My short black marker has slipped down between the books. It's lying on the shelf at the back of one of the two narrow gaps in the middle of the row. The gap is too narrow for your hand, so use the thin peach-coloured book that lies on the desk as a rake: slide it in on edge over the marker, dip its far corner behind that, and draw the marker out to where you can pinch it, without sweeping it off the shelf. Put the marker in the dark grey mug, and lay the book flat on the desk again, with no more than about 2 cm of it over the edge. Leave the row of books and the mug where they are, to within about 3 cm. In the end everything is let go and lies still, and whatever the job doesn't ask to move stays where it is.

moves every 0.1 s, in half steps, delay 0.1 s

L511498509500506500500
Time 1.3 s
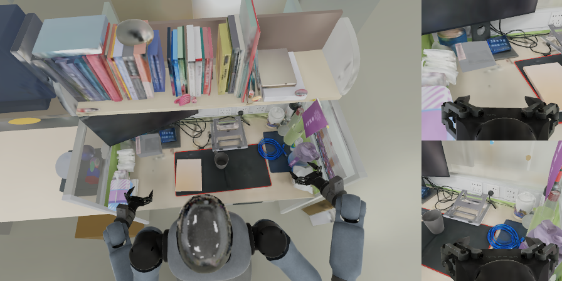C565 R599757337464557574590501544103e604729194 L401796318512560579599502483104e430760177

L523496517502510501500
L543496532504516502500e437488504
L557498540504522502500e416488512
L550502530499522502500
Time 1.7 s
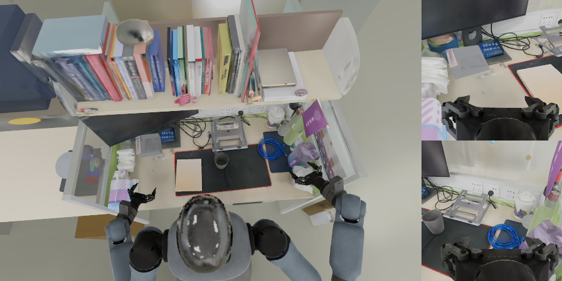C565 R599757337464557574590501544103e604729194 L407795323519558579597503475104e423759178

L547506531499520502500
L556510537500524500500
L558512538500524500500
L554518536499522502500e426504546
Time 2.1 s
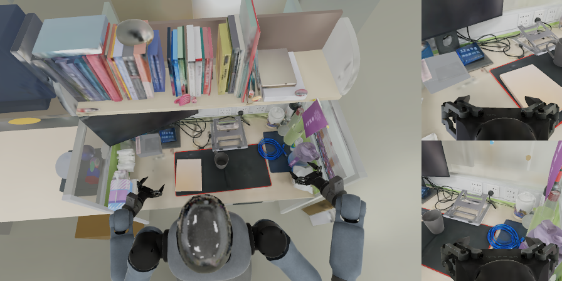C565 R599757337464557574590501544103e604729194 L419796330531559575591504459104e409761184

L558522536498524499500e421502553
L557522534498524499500
L557522535497524501500
L559524534497524501500
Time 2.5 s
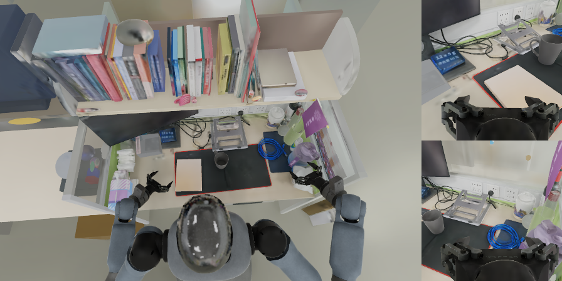C565 R599757337464557574590501544103e604729194 L431800337544559568583503444104e396762195

L557524535497524501500
L556526533496524500500e443504582
L555524535496524500500e445500587
L553524534497522501500
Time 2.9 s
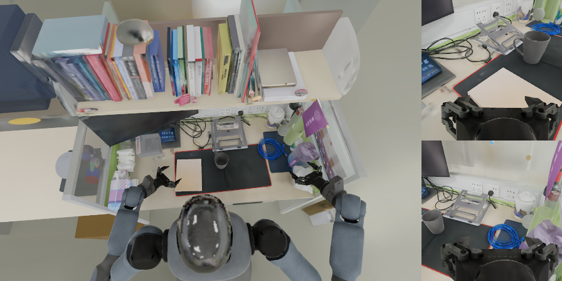C565 R599757337464557574590501544103e604729194 L444805344555561557571502430104e385765211

L532514522500514500500
L525510517499512502500
L529512519497514501500e479498554
L531508520497512501500e479496554
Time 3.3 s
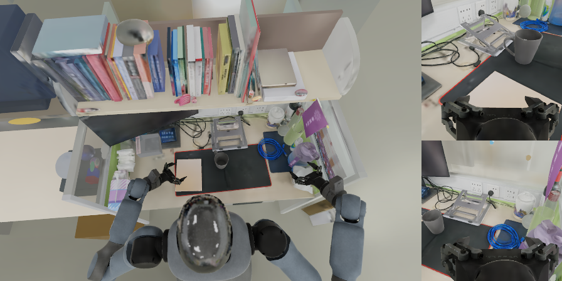C565 R599757337464557574590501544103e604729194 L452808348561562550562501422104e381766223

L521510516499510502500
L519506512499508502500
L510506511499506502500
L511504509
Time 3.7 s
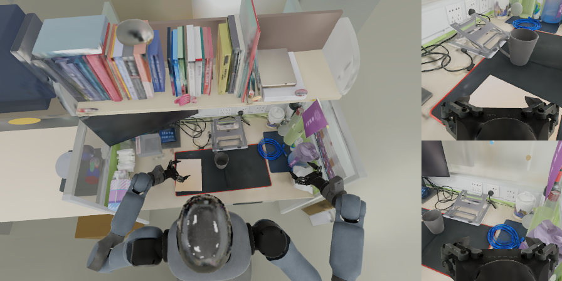C565 R599757337464557574590501544103e604729194 L457809351564563544557501418104e378766231

L509504508500504500500
L512504507498504499500e485488524
L509504510500504500500e483486525
L508504508499504502500
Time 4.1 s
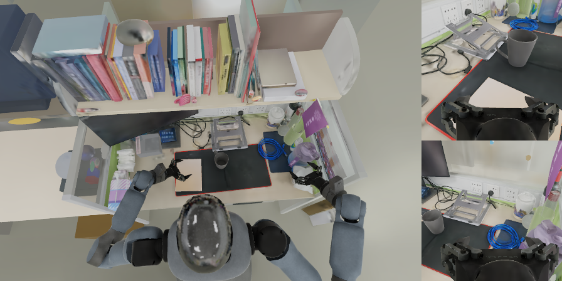C565 R599757337464557574590501544103e604729194 L460810352565563542554500416104e377766235

L506502507
L503500503
hold
hold
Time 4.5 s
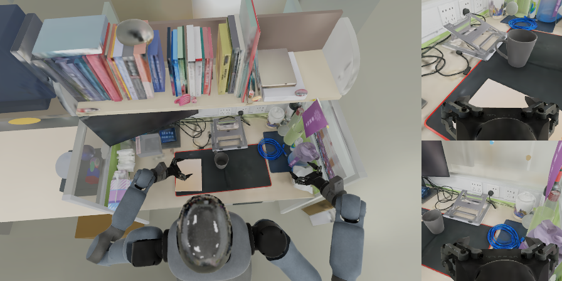C565 R599757337464557574590501544103e604729194 L461810353565563541553500415104e377766238

hold
L508506506
L517510512
L535516524
L548522534
L557526535e527526549
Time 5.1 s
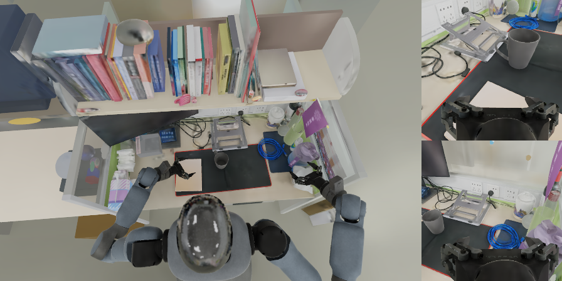C565 R599757337464557574590501544103e604729194 L466813356565564541553500415104e380769242

L552530536e526522546
L540532528
L530534522
L517530516
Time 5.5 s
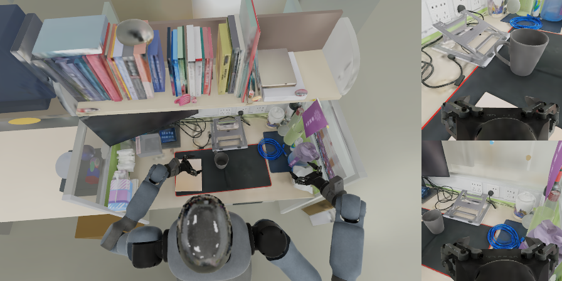C565 R599757337464557574590501544103e604729194 L476819362566563541553500415104e386774249

L512526512
L498516499
L488508486
L472502468e467476470
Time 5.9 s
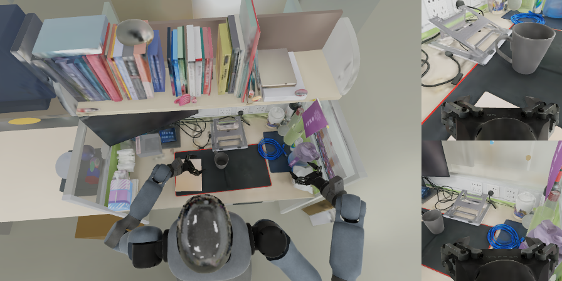C565 R599757337464557574590501544103e604729194 L478823363565564541553500415104e387775250

L464500456e458468460
L461500448
L462502447
L458506445
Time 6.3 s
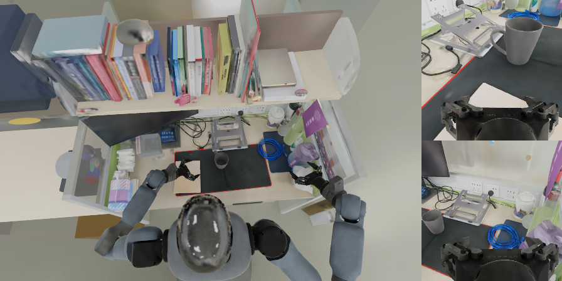C565 R599757337464557574590501544103e604729194 L471823355566563542553501415104e381770242

L457506444
L458506445
L458506445
L458506445
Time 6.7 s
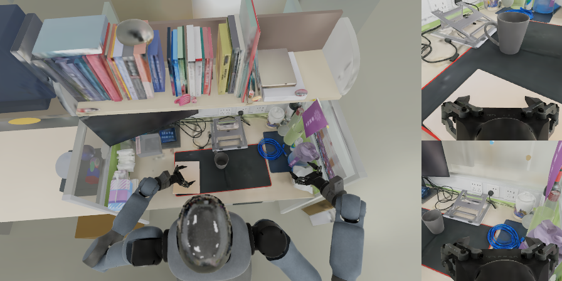C565 R599757337464557574590501544103e604729194 L463822345566563542553501415104e374762232

L459506443
L459508443
L458508445
L462506451
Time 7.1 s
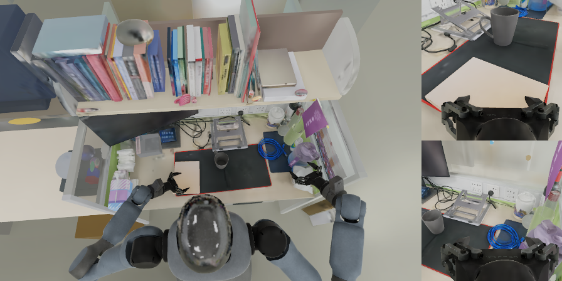C565 R599757337464557574590501544103e604729194 L455822334566563542553501415104e369752223

L468506458
L481490472
L489476484
L499450497
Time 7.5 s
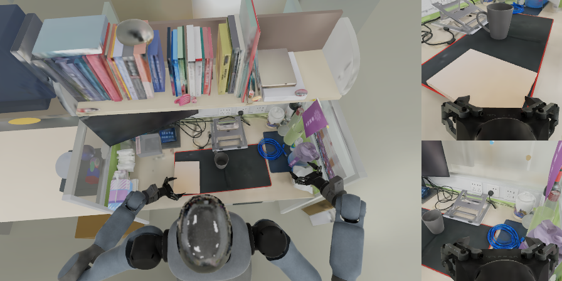C565 R599757337464557574590501544103e604729194 L449821327565564541553500415104e365743218

L504436502
L506446502
L506464501
L503484499
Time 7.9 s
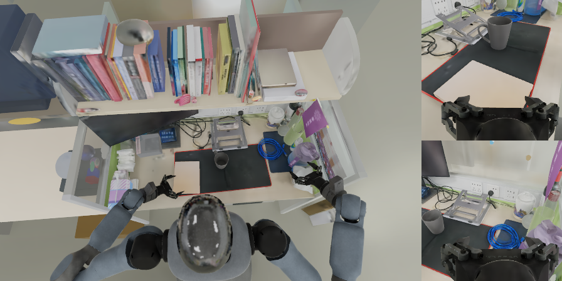C565 R599757337464557574590501544103e604729194 L449811328565564541553500415104e363737218

L503492499
hold
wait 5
L493490497498502504500
L485480494495504507500
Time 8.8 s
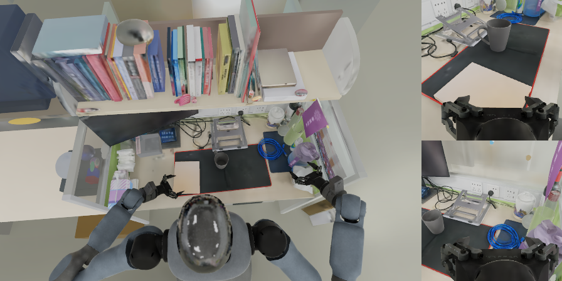C565 R599757337464557574590501544103e604729194 L449809328565564541553500415104e362735218

L473454493489510515500
L462436488486514522500
L467422505491516526500
L476422511489518526500
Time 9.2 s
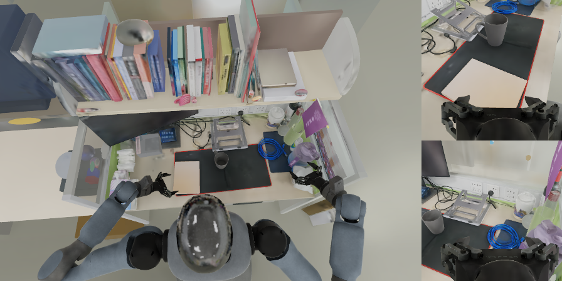C565 R599757337464557574590501544103e604729194 L443800326559575530547499412104e358722226

L499436539496514524500e472294647
L518458560500510524500e505250681
L508488532499506517500e520346615
L521512527501502509500
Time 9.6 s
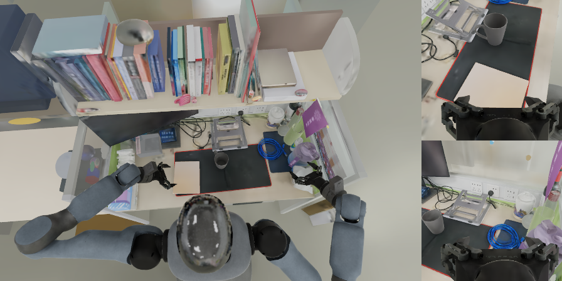C565 R599757337464557574590501544103e604729194 L444788333549584523539502408104e355689251

L534526537499498508500
L542524544501500509500
L541532542499496508500
L542540540496494509500e555472611
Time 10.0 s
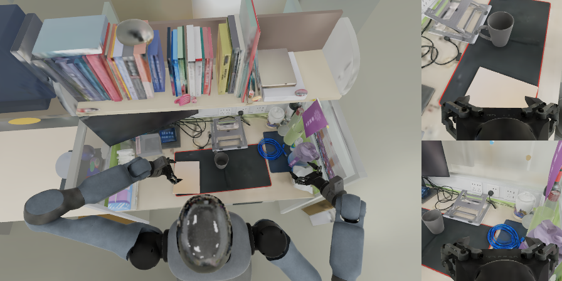C565 R599757337464557574590501544103e604729194 L451792340543587523540504408104e362678272

L542542540495494511500e564476610
L537544540495494511500
L536548537493492512500
L535546535493492512500
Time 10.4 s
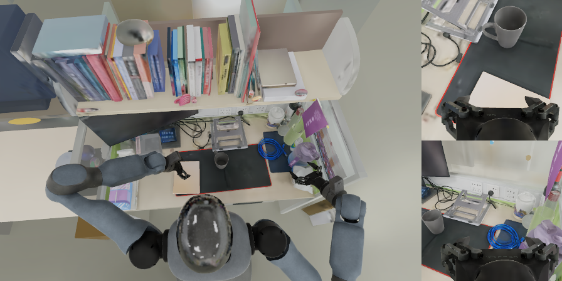C565 R599757337464557574590501544103e604729194 L460801348535591521544503410104e374674293

L522526525497496507500e558486558
L515524522495496507500e560480548
L511526524493494510500
L516526524496494509500
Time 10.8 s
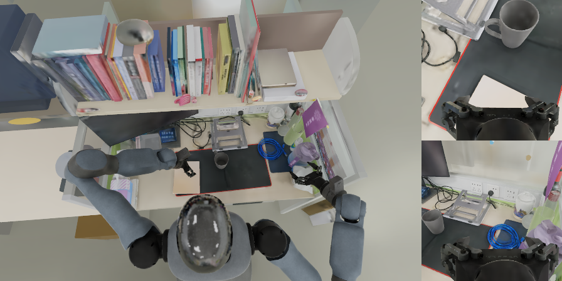C565 R599757337464557574590501544103e604729194 L465808352529594517547502412104e387673306

L514522519497496507500
L511518516496496505500e555486530
L507512514497496503500e554478526
L500508515500498504500
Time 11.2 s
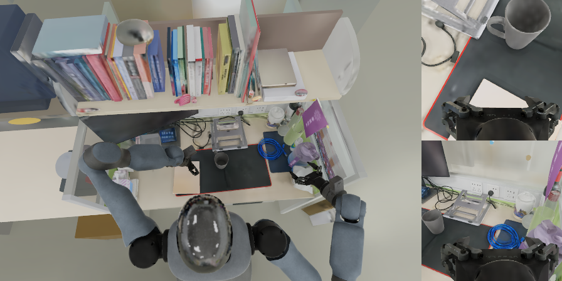C565 R599757337464557574590501544103e604729194 L469813354524596514550500413104e396674313

L501508513500498504500
L504508511498498504500
L507508509497498503500e539488515
L506508511e544486515
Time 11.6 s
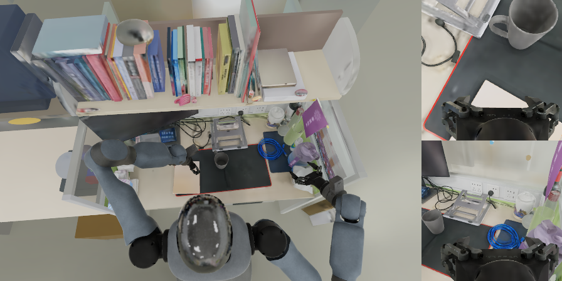C565 R599757337464557574590501544103e604729194 L470815355522597513551500414104e401673316

L499504513501498503500
L496500509
L498498506
L498498506
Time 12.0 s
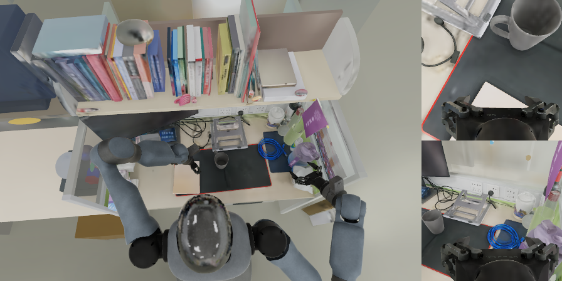C565 R599757337464557574590501544103e604729194 L471816356520597512552500415104e406671318

L498498506
L498498506
L498498504
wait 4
L501506503
L503512503
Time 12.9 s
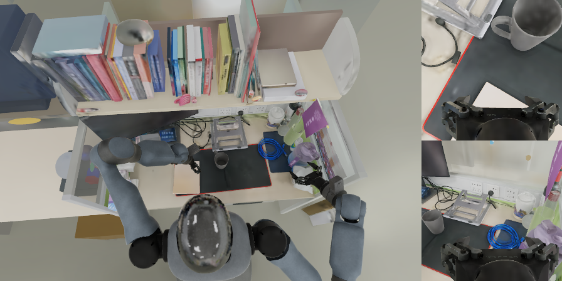C565 R599757337464557574590501544103e604729194 L470815357520597513552500415104e407671318

L507524503
L512534503
L514538504
L513536506
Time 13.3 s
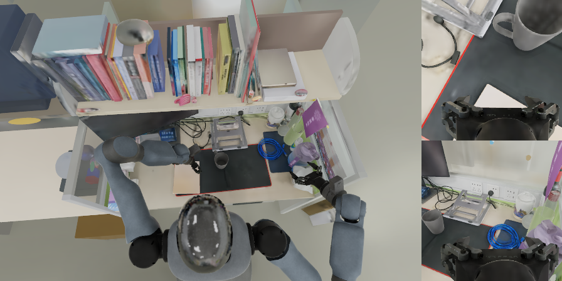C565 R599757337464557574590501544103e604729194 L471819358520597513552501415104e408674320

L512528503
L506520501
L497510488
L486504477
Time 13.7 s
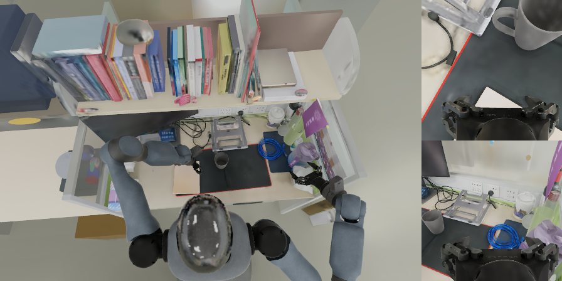C565 R599757337464557574590501544103e604729194 L473825358520597513552501415104e410678322

L474504460
L469500456
L467500451
L466502448e460498481
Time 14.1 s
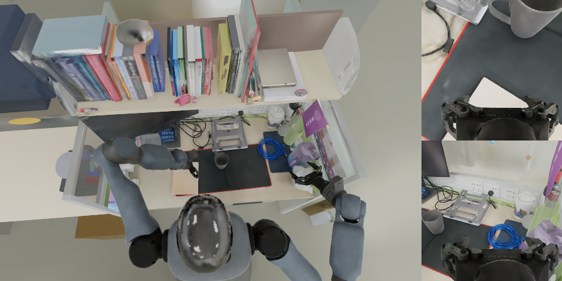C565 R599757337464557574590501544103e604729194 L467825352520597514552501415104e405677320

L467502446e459500478
L467502446
L467502445
L468502447
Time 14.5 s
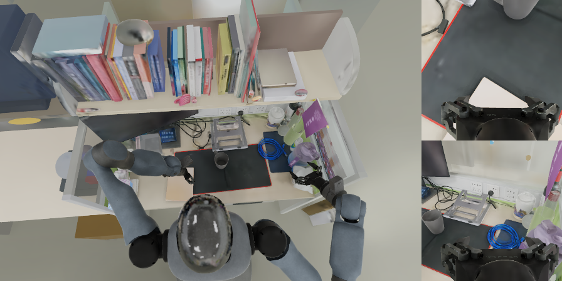C565 R599757337464557574590501544103e604729194 L460825343520597514552501415104e398676315

L468502447
L467500446
L466500448
L468500449
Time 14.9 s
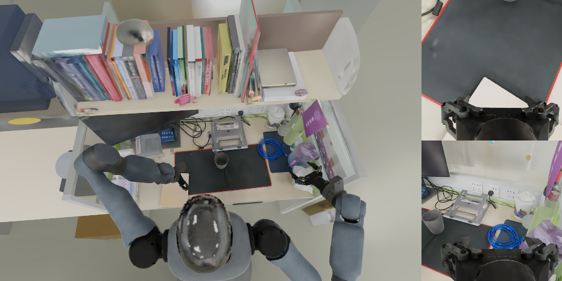C565 R599757337464557574590501544103e604729194 L453825334520597514552501415104e392675311

L472500453e463504471
L476500459e466504472
L488486473
L497470486
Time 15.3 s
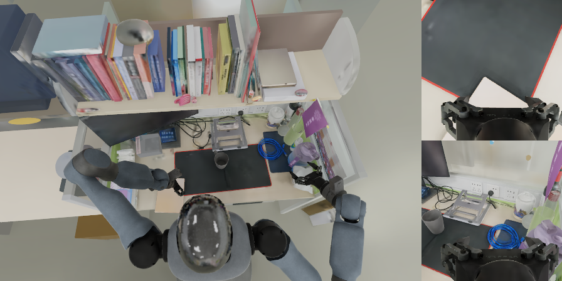C565 R599757337464557574590501544103e604729194 L447825327520597513552501415104e386674305

L505450498
L506438501
L508448501
L506464501
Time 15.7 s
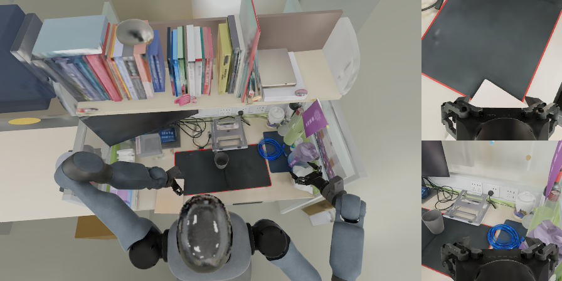C565 R599757337464557574590501544103e604729194 L447815327520597513552501415104e384667300

L505482498
L503494497
L504500495
L503500497
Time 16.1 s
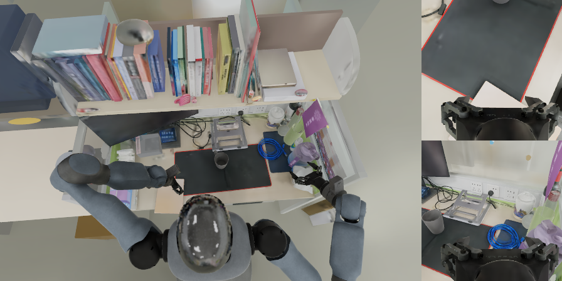C565 R599757337464557574590501544103e604729194 L447812327520597513552501415104e384664297

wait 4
L495498496503504499500
L489498495508506497500
L477496492519510495500
L471496487527514494500
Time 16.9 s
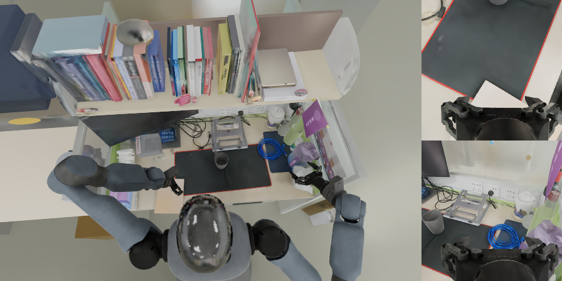C565 R599757337464557574590501544103e604729194 L447812326522596515550502413104e382664296

L469496476529514493500
L469494476531514494500
L471494470531512494491
L473494471533512495491e457522442
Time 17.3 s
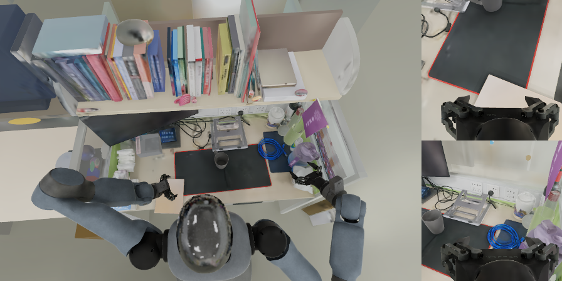C565 R599757337464557574590501544103e604729194 L440810324530588536539524411103e372666283

L477496462532512496483e460530450
L482496462532510496487
L484496456534508497481
L485500448533508499487
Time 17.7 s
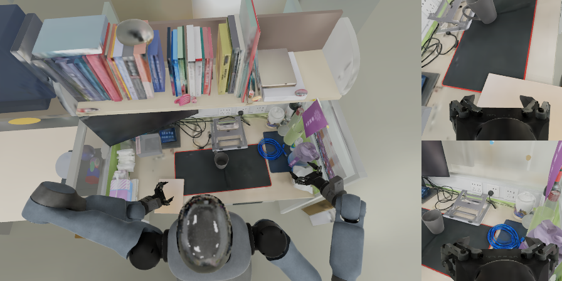C565 R599757337464557574590501544103e604729194 L436808318536575556532546417084e365672274

L489502441530508500481
L489504441532508503487
L491508435533506504481e461586429
L493510431535504504487e463590408
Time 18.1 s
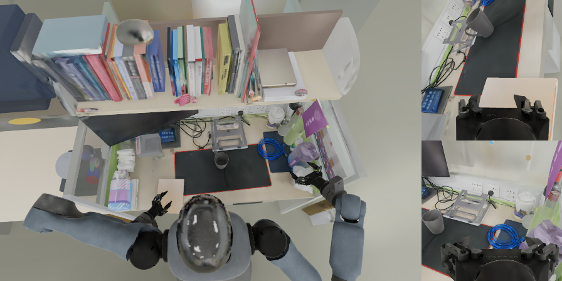C565 R599757337464557574590501544103e604729194 L435806307541558571526567430063e358686265

L494514432534504506481
L496518433534504508486
L496522437535502511486
L497526442534500512492
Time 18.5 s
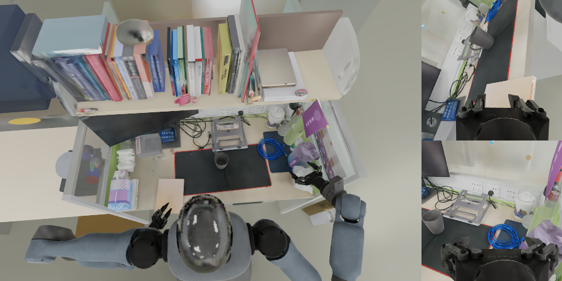C565 R599757337464557574590501544103e604729194 L436807295542541581522582447044e353703245

L495532452533498514495
L495538456533496514500
L492526477519498511500
L494528484517498512500
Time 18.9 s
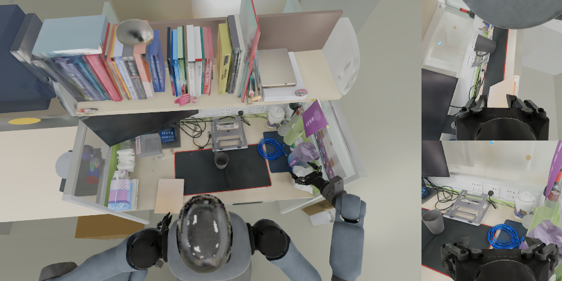C565 R599757337464557574590501544103e604729194 L437811285539522589515594471036e359719214

L499524487525498513500
L497530481519498511500
L496526489516498509500
L495522496516498509500
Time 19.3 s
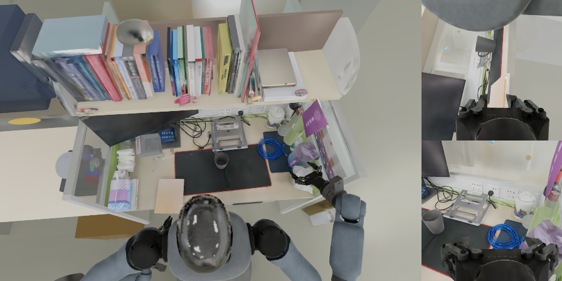C565 R599757337464557574590501544103e604729194 L437816281536511593508599485036e367729203

L498520495512498507500
L497518497510500507500
L500514496510500507500
L499510497507500505500e520512478
